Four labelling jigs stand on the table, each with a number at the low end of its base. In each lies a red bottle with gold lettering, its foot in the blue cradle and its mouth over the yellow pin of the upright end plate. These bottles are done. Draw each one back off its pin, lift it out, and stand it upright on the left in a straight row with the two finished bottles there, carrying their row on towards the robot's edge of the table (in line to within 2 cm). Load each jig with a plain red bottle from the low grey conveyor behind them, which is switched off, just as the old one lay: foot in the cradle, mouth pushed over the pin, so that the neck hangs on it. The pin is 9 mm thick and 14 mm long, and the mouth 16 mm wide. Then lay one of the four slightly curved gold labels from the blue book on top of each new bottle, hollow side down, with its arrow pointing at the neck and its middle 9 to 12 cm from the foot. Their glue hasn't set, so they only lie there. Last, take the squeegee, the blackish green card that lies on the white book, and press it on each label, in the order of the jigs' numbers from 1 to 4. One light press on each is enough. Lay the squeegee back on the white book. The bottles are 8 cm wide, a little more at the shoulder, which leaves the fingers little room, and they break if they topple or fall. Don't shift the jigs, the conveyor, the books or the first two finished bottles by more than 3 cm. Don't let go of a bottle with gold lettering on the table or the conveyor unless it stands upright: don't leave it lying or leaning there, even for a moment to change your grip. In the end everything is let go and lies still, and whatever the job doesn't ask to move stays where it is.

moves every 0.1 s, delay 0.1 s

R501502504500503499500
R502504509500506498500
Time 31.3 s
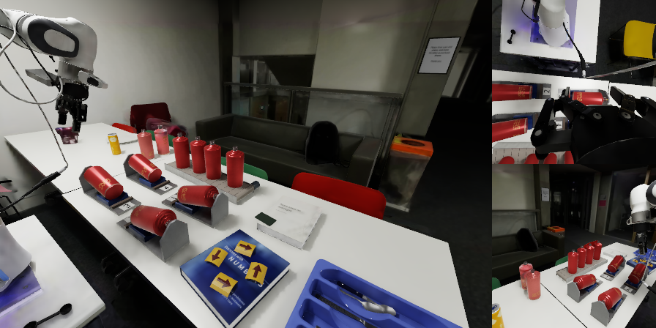C525 R344549426471594480415484550087e316465332

R505511522499514496500
R508517534499521494500
R510524547498529493500
R511528556498534492500
R512529562498537492500
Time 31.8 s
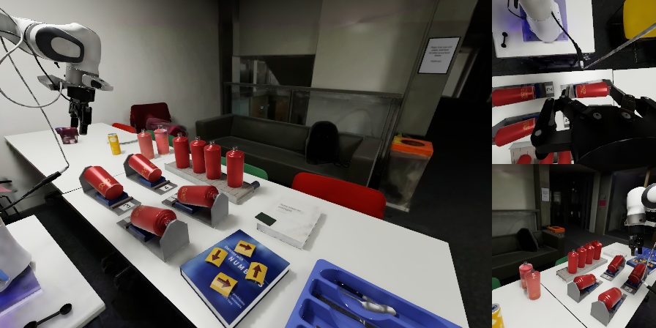C525 R347553433474595485423489563087e317464336

R513529565498538492500
R513528567498539492500
R513528568498540492500
R514528568498540492500
R516528567497539491500
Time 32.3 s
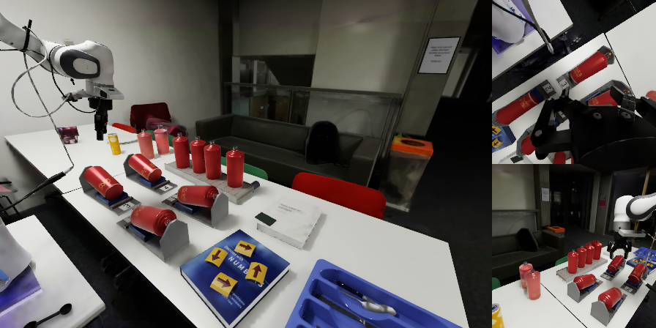C525 R353566456481598495465498594087e324463354

R518529566497539490500
R518529567497539490500
R517530567498539491500
R517530567498538491500
R516533563498535492500
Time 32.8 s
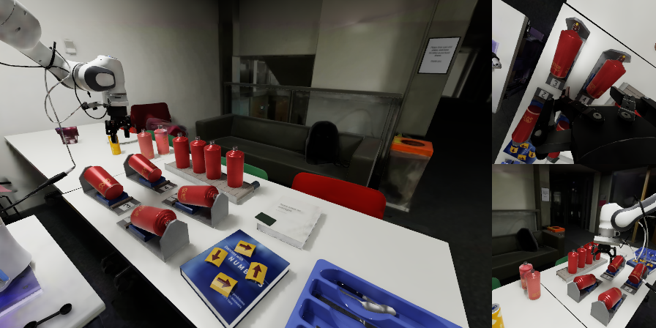C525 R360577478493600499514502599087e334466372

R513535559498532493500
R510538551499527494500
R510541545499523495500
R509542534499518496500
R509543526499513496500
